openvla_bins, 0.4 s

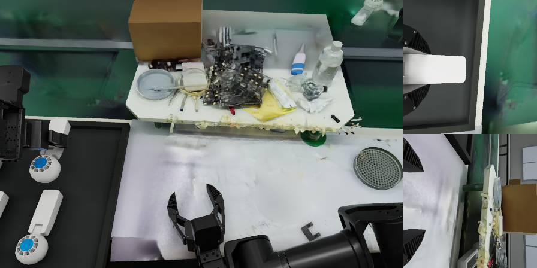R -26 137 764, -26 -65 71, 96 -22 15, 77. L -349 20 740, 0 14 99, 100 -2 1, 40. Camera 743, 0 -54 -84

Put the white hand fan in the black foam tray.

128 128 128 128 128 128 208 92 129 138 127 131 133 0
